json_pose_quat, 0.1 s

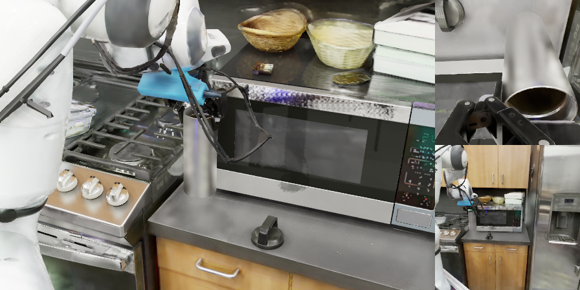R 547 361 246, 27 12 -96, -45 89 -1, 75. Camera -93 -521 780, 54 69 -47, 79 -62 0
{"arm": {"position": [0.547, 0.361, 0.246], "rotation": [0.145, -0.230, 0.962, 0.028], "gripper": 0.075}}

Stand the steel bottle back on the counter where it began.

{"arm": {"position": [0.552, 0.369, 0.250], "rotation": [0.154, -0.237, 0.959, 0.036], "gripper": 0.035}}
